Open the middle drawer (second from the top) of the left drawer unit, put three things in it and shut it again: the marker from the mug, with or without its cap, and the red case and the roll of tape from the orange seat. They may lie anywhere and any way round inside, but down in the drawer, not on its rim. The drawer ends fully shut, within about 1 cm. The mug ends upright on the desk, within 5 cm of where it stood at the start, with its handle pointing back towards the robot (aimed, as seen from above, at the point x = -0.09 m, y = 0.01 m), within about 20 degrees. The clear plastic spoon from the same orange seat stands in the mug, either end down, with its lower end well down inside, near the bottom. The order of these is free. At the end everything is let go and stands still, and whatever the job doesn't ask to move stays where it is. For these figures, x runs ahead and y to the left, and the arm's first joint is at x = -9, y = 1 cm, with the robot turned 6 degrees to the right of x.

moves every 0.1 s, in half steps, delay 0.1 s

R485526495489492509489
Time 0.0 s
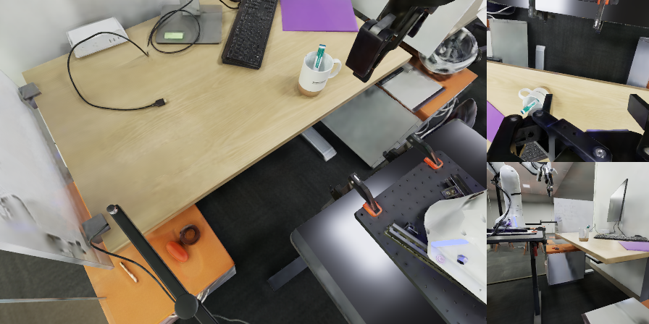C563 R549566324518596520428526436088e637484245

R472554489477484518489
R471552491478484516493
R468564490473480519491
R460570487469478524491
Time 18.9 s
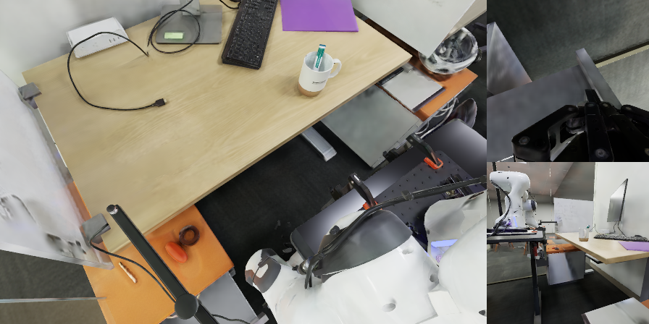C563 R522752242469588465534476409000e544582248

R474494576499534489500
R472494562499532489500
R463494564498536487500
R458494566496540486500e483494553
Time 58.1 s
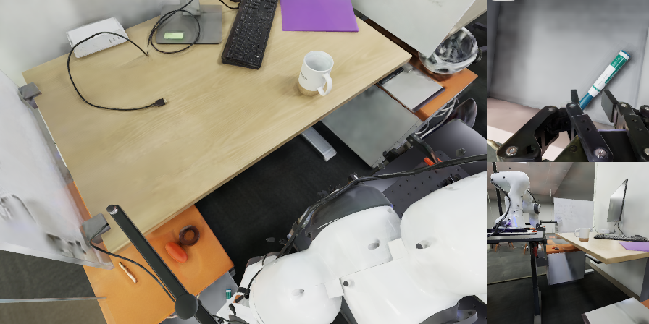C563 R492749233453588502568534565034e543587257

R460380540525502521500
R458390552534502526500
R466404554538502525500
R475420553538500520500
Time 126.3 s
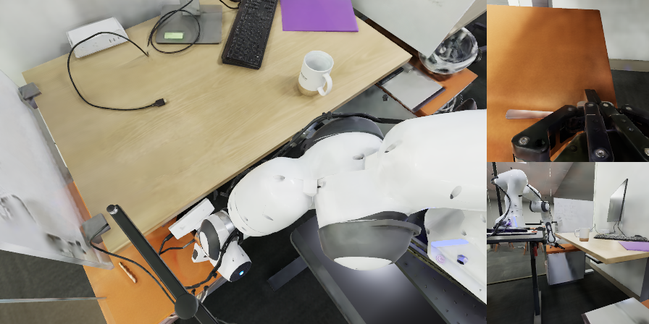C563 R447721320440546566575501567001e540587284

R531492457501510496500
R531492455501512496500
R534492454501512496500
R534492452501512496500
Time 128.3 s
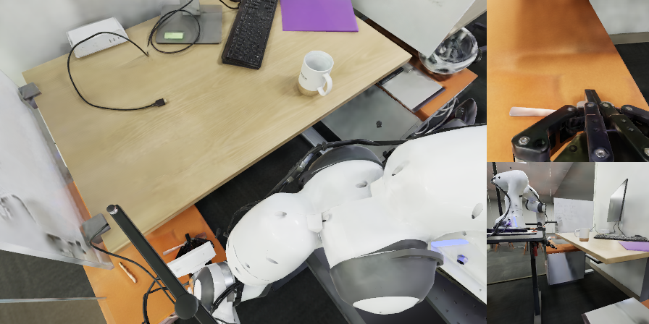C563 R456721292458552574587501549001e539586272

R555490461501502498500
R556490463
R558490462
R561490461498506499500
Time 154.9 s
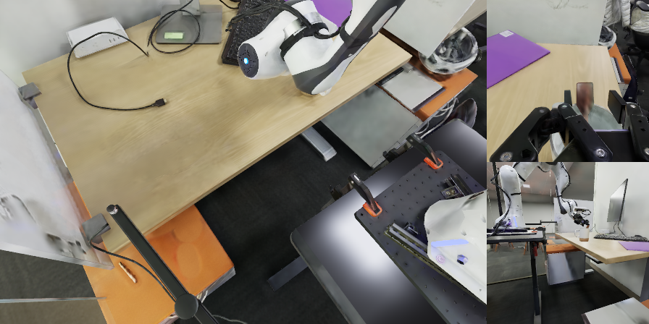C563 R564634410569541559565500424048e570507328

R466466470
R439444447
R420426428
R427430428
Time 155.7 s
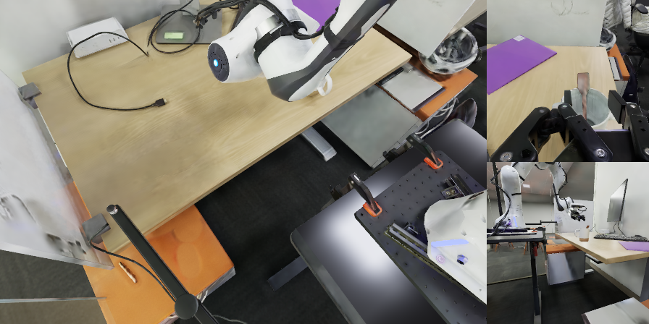C563 R549623399568540562566503425048e568502321

R492486474492504498500
R489486475492502498500
R487484475492502498500
R485482474492502498500
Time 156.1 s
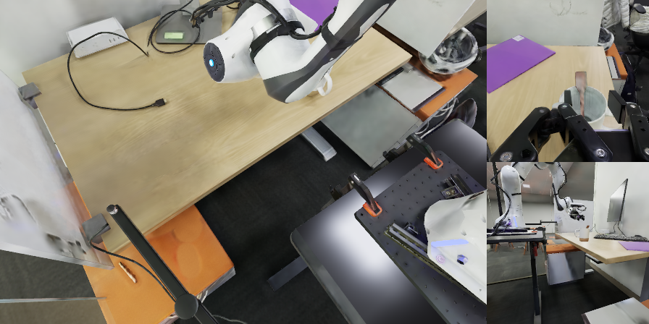C563 R547622397568540561566503425048e568502320

R485482474494502498500
R490484480494502498500
R493488483494502498500
R498492487492504498500
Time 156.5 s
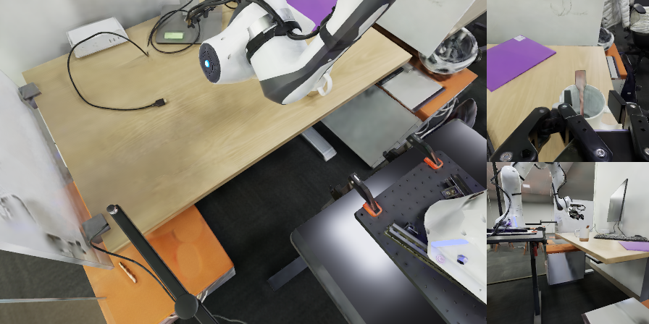C563 R545620396568540562566503425048e568501319

R500492487492504498500
R500494487492504498500
R498494487492502498500
R497492491
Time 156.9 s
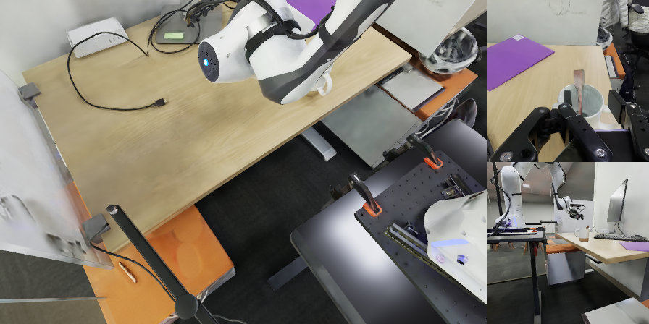C563 R545620395569541560565502424048e568501319

R497494495
R501496498
hold
hold
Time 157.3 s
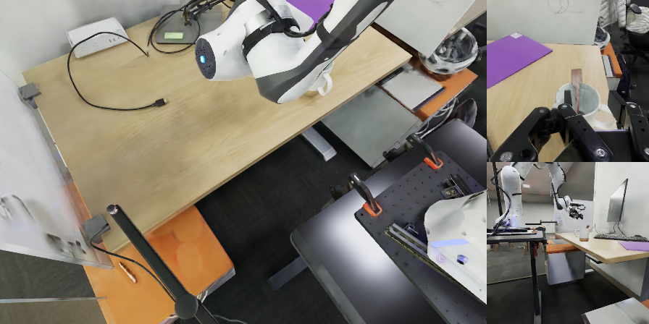C563 R545619394569541559565500424048e568500318

hold
hold
hold
hold
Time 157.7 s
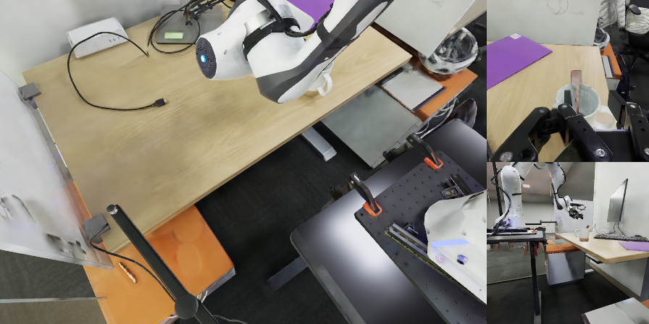C563 R545619394569541559565500424048e568500317

hold
hold
hold
hold
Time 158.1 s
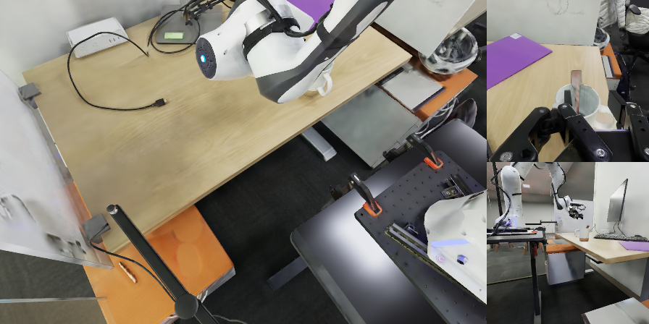C563 R545619394569541559565500424048e568500317

hold
hold
hold
hold
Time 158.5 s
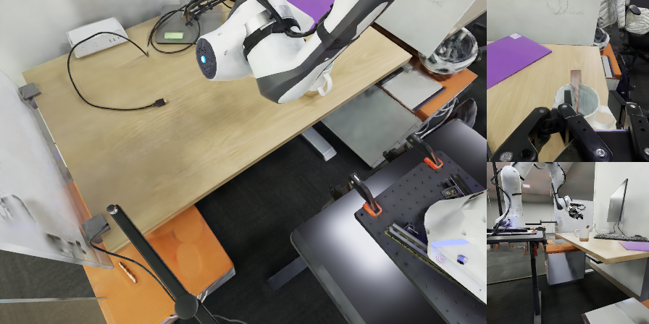C563 R545619394569541559565499424048e568500317

hold
hold
hold
hold
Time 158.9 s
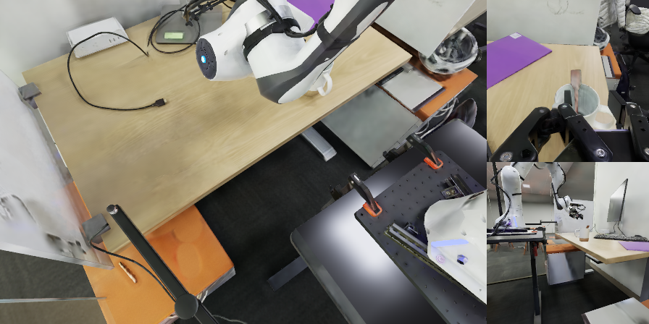C563 R545619394569541559565499424048e568500317

done
